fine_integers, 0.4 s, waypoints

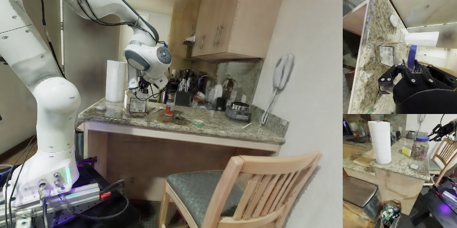R 441 93 184, 37 78 -51, 22 46 86, 37. Camera -199 -658 336, 75 60 -28, 65 -75 15
44072,9262,18432,5656,24907,14232,3688

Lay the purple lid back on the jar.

43731,8570,16620,5393,24965,14314,3638
